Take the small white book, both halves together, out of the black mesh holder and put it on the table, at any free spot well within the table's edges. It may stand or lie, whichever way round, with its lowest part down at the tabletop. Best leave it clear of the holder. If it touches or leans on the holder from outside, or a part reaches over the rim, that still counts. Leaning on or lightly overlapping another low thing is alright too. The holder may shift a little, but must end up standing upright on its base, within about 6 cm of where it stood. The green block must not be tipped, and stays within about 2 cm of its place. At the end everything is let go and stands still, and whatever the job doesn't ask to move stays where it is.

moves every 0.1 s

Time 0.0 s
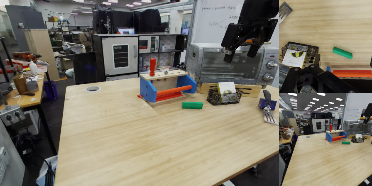C526 R574522357506598517406511468084e662451269

R503503505500505502500
R506505510501510503500
R512510521501520506495
R517514530502528509495
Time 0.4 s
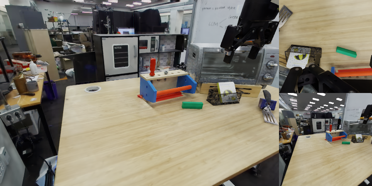C526 R576523360506598517403509479081e662451269

R521519538502535512492
R523522541502540513500
R524524542503543514493
R523525542503544515500
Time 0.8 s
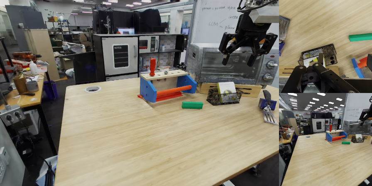C526 R584529372502598518402498518072e661450270

R522525542503544515492
R522525541503545515500
R522526541503545515492
R521527542503545515495
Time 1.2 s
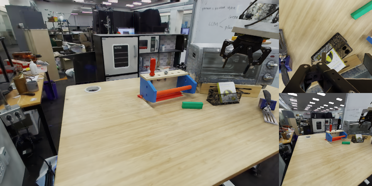C526 R591537385498598522421485559063e659450273

R521528542503545515494
R520529541502545515500
R517529538502541514500
R513528534502538513500
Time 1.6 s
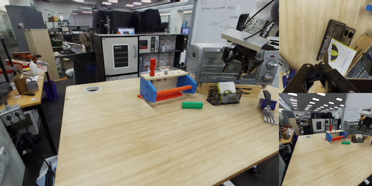C526 R598545395495597525452476584059e657450278

R508526528502529510500
R505524524502521507500
R502520518502513504500
R501516514502507502500
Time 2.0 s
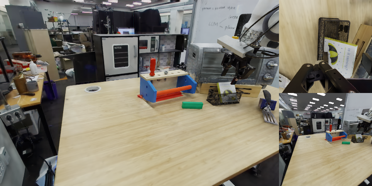C526 R600553402493596526477473593059e655450286

R501510510502504501500
R501504507503502500500
R501500505503502500500
R501499504503501500500
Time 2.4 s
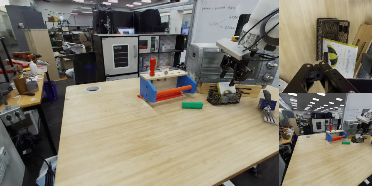C526 R600555403493596526478473594059e655450288

R501499504
R502499504
R502499503
R502500501
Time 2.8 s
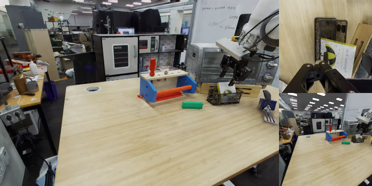C526 R600555404493596528479471593059e655450288

hold
hold
hold
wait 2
R500503503500501500500
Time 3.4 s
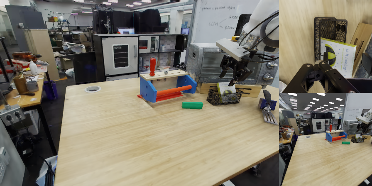C526 R601555405493596529479471593059e655450288

R500507507
R500516511500502500500
R498525514499503500500
R497530514
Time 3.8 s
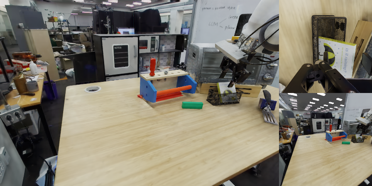C526 R601558406495595530481470593059e655451290

R495530514
R495524512
R494517510
R495509505496500500493
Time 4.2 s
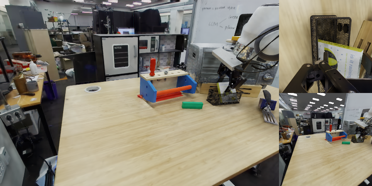C526 R601565408495596529482471594058e654452296

R496503501493500499493
R497495496487500498488
R499490490482500497493
R499489485479499497487
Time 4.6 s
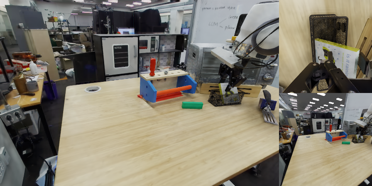C526 R603563406499598521483479596044e654452297

R499489481478499498492
R499494480480498499485
R499498480481498500491
R498501484483498501485
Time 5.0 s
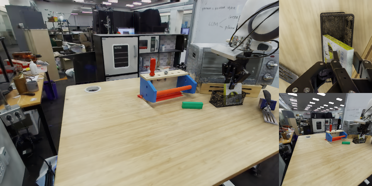C526 R605561401502600506483494598026e654452297

R496502487485498501491
R494502492489498502475
R493502495491498502480
R492503497493498503482
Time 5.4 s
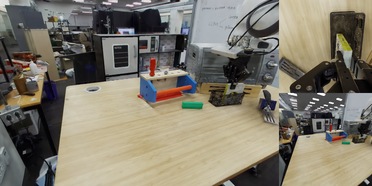C526 R605560399504600500483500598014e654452298

R492504498493498503486
R492503498494498503486
R492503498494498503486
R491496498495499503490
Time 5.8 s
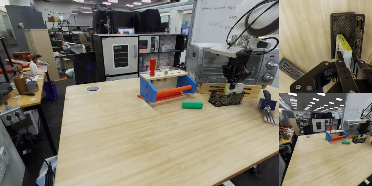C526 R604560399502600498482503598014e653453300

R490488498497499502490
R488473499501499502490
R485457500505500501490
R484450499506500501490
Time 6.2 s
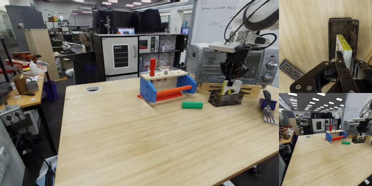C526 R602557400500600497481503598014e653453301

R486448496506500500490
R491458494504501500490
R494469494503502500490
R498481495502502500490
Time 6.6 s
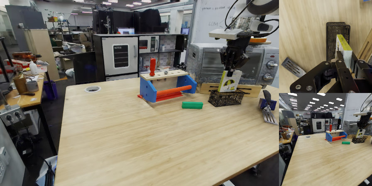C526 R597545400499600501479499598014e653452296

R500488496502502499490
R500491496
R500492496
R500492496
R500492496
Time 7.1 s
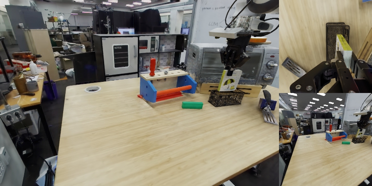C526 R597544400499600501480499598014e653452296

R501492496
R502493497
R503496498
R503499499
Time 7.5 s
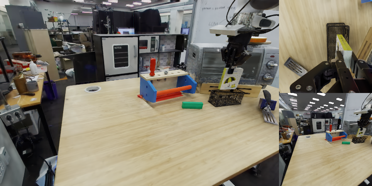C526 R597542399499600502481498598014e654451294

R503502500
R503503500
R503504500
R502503501
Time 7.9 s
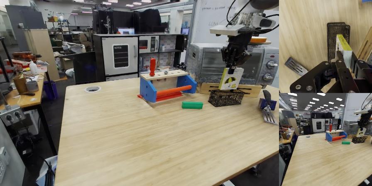C526 R597542398500600502481498598014e654451294

R502502501
hold
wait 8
R497500493
R495500484
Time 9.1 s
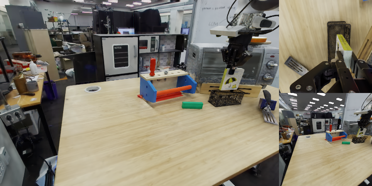C526 R598543398500600502481498598014e654451293

R491500468
R487499454
R483504440
R481509432
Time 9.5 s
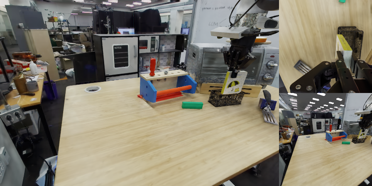C526 R594544387502600502480499598014e654450286

R485523439
R490536450
R495541468500501503490
R497541481499502503490
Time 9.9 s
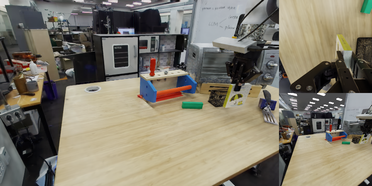C526 R592553373502600503480497598014e655450277

R497533490499502503490
R495526495499501503490
R492518497498501503490
R491513497498501503490
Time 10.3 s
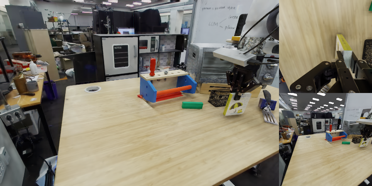C526 R593560372502600504480497598014e655450278

R491508498498501502490
R491505498498501502490
R491504498
R491503498
R491503498
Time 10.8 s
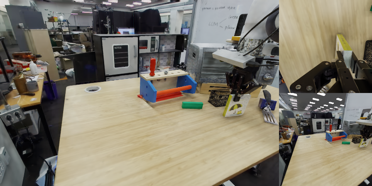C526 R593561372502600503481497598014e655450279

R491503498
R492503499
R494502500
R496502501
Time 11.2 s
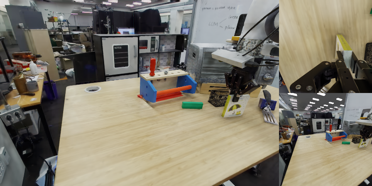C526 R591561371501600503481497598014e655450279

R497502501
R498502501
R498502500
R499502500
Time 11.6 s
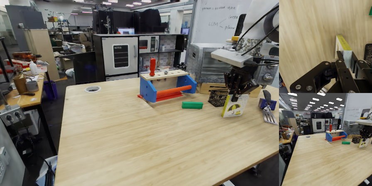C526 R590561372500600503482497598014e654450279

R500502500
R500502500
R501502499
R501502499
R501502499
R501502499
R501502499
R501502499500499500528
R501502499500499500528
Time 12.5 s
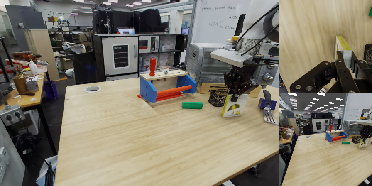C526 R590562372500600502482498598018e654450280

R501501499500499500540
R502498501500499500536
R503488501501499500540
R503479502501500500535
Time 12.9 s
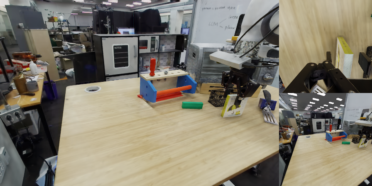C526 R590563372500600501481499598054e654450281

R503464501501500500534
R504450498500500500525
R506442496500500499516
R508438495500500499507
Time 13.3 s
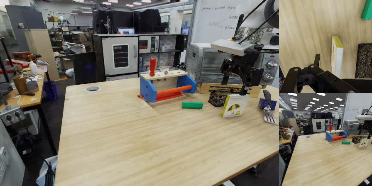C526 R588552373498600503481497598084e655450277

R508448494
R509459493
R509475493
R508485494
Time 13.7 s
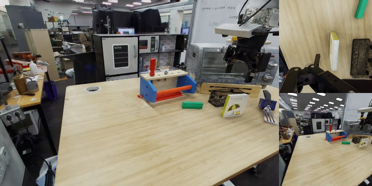C526 R588541373498600504481496598084e656450273

R508491494
R508493494
R508493494
R508493494
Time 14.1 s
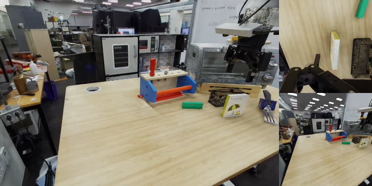C526 R589541373499600503481497598084e656450273

R507493495
R504494496
R502496497
R500499498
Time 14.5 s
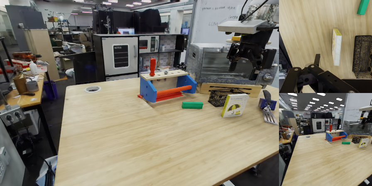C526 R591539372500600502481498598084e657450272

R499500498
R499502499
R499502500
hold
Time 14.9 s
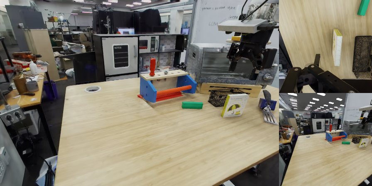C526 R590539371500600502481498598084e657450272

R500502500
R500502500
R500502500
R500502500
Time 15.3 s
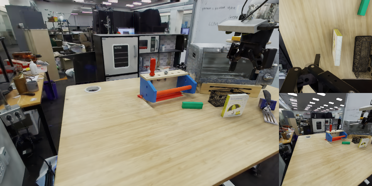C526 R591539371499600502481498598084e657450272

R500502500
hold
hold
hold
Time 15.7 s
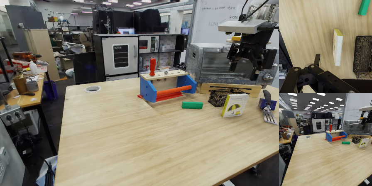C526 R591539371500600502481498598084e657450272

hold
hold
hold
hold
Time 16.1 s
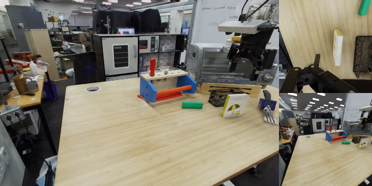C526 R591539371500600502481498598084e657450272

done
